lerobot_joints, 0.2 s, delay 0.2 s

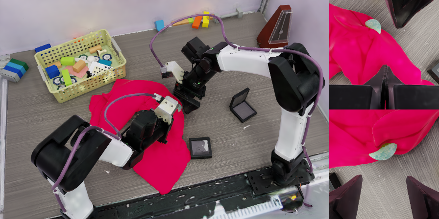R joints 26 105 72 -39 -22 -31, 310 -96 63, 8 47 -88, 88 -44 -16, 62. L joints -52 98 28 47 0 0, 252 -17 58, 57 -72 -39, -79 -62 0, 0. Camera -232 131 943, 52 -14 -84, -26 -97 0
{"right_j1.pos": 26.3, "right_j2.pos": 105.4, "right_j3.pos": 71.6, "right_j4.pos": -38.7, "right_j5.pos": -22.4, "right_j6.pos": -31.2, "right_grip.pos": 69, "left_j1.pos": -52.0, "left_j2.pos": 97.6, "left_j3.pos": 28.3, "left_j4.pos": 46.6, "left_j5.pos": -0.3, "left_j6.pos": 0.2, "left_grip.pos": 0}

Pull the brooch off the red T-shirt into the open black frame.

{"right_j1.pos": 27.4, "right_j2.pos": 103.4, "right_j3.pos": 69.0, "right_j4.pos": -31.1, "right_j5.pos": -26.1, "right_j6.pos": -33.9, "right_grip.pos": 69, "left_j1.pos": -52.0, "left_j2.pos": 97.7, "left_j3.pos": 28.0, "left_j4.pos": 43.9, "left_j5.pos": -0.1, "left_j6.pos": 0.2, "left_grip.pos": 0}
